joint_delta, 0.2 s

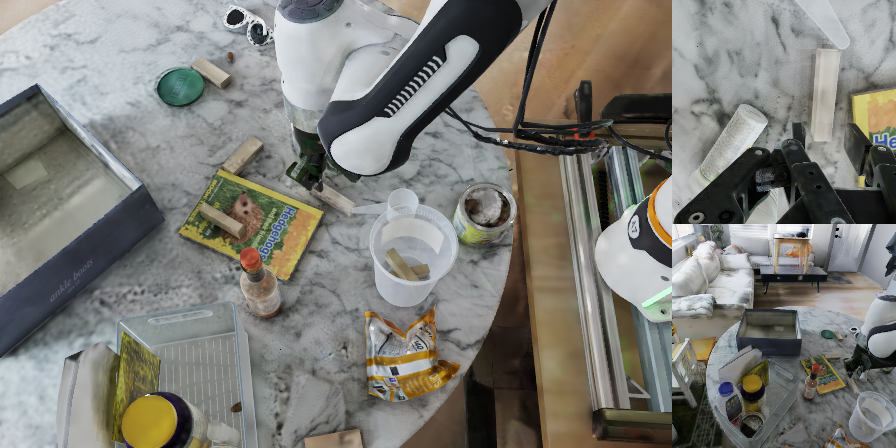R joints -4 14 -7 -138 4 153 18, 480 -97 57, -3 0 -100, 54 84 -1, 33. Camera 428 365 816, 3 -45 -89, -100 -7 0

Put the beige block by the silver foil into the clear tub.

R500514504498505527496501
